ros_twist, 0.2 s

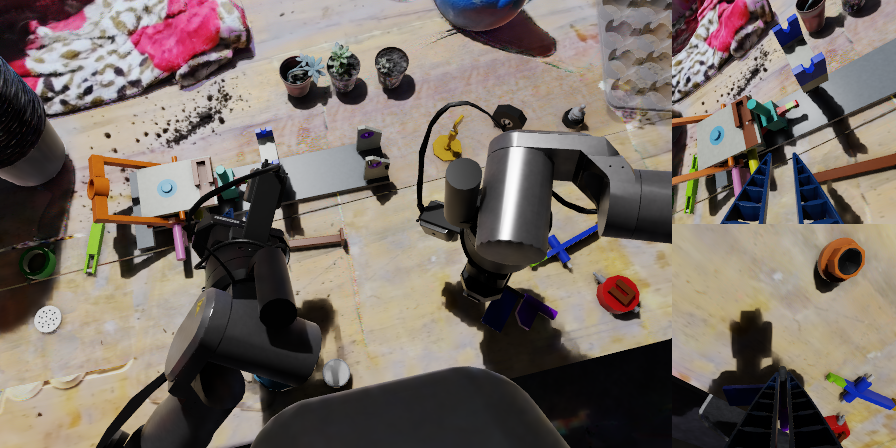R 267 -265 59, -11 -14 -98, 73 -68 2, 7. L 418 74 98, 73 4 -69, -29 -88 -36, 20. Camera 144 -7 841, 30 -6 -95, -21 -98 0

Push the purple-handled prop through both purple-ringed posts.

right_twist: {linear: {x: 0.091, y: 0.141, z: 0.112}, angular: {x: 0.68, y: -0.22, z: 0.24}}
right_gripper: {position: 0.000}
left_twist: {linear: {x: -0.006, y: -0.185, z: 0.073}, angular: {x: -0.61, y: 0.45, z: -0.52}}
left_gripper: {position: 0.018}
